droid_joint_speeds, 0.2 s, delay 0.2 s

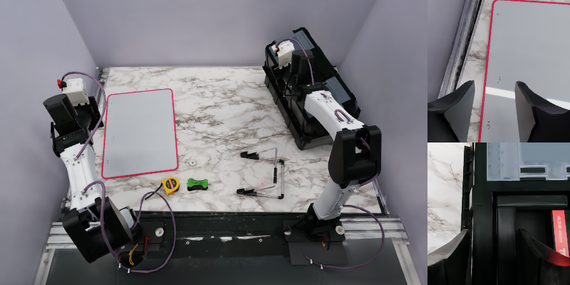R joints 10 98 79 -5 6 -24, 512 -244 217, 90 6 -43, 25 -89 39, 45. L joints 27 64 54 -15 16 7, 332 431 232, 89 16 -43, 18 -98 -1, 42. Camera -202 35 946, 51 -1 -86, -1 -100 0

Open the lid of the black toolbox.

[0.46, 0.29, -0.49, 1.22, 0.79, -1.12, 1.00, 0.00, 0.00, 0.00, 0.00, 0.00, 0.00, 0.54]
